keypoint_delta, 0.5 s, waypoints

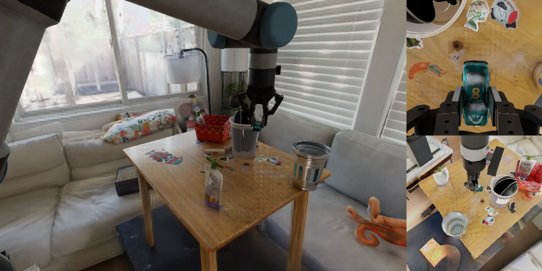R 163 219 638, 0 100 0, 92 0 -39, 24. Camera 398, -1 38 92, 100 2 0

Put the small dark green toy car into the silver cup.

R636505418520500487478500513
